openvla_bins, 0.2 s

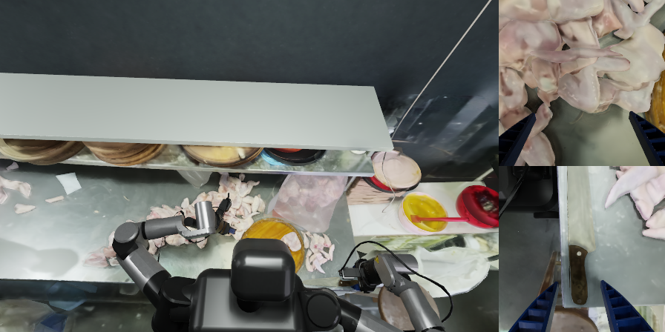R 431 476 1140, -20 53 83, 1 -84 54, 45. L -126 277 1252, 13 29 95, 92 33 -23, 102. Camera 1280, 2 -55 -84

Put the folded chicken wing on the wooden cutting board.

128 128 128 128 128 128 114 128 128 128 128 128 128 246
